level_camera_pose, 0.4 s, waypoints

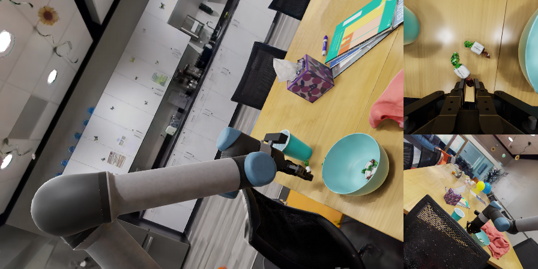R -265 507 650, 0 100 1, 51 0 -86, 12. Camera 568, -40 21 90, 46 89 0
R434627412500600501551500414012

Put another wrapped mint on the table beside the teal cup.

R433632412500600500551500414000
